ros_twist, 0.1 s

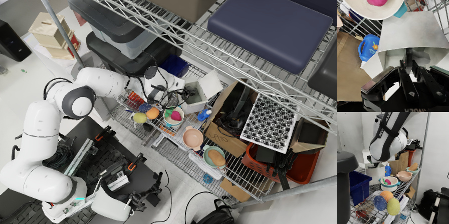R 799 -86 157, 50 -31 -81, 52 85 0, 21. Camera 238 -465 1251, 32 31 -89, 67 -74 -2

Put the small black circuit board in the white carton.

twist: {linear: {x: -0.006, y: 0.002, z: -0.051}, angular: {x: 0.00, y: 0.00, z: 0.00}}
gripper: {position: 0.000}
